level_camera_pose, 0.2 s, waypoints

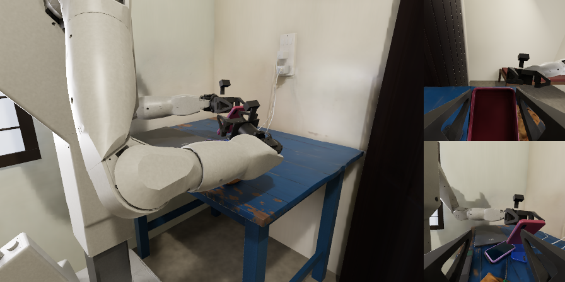R 64 195 867, -50 -34 80, 85 -2 52, 88. L 106 186 1006, 60 -7 -80, -80 -7 -60, 81. Camera 411, 0 31 95, 100 0 0
R516549467450466580585498552088 L526547502560493420420493440081

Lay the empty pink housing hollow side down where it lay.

R520543472457448574587499549090 L520540499554465423417494445040
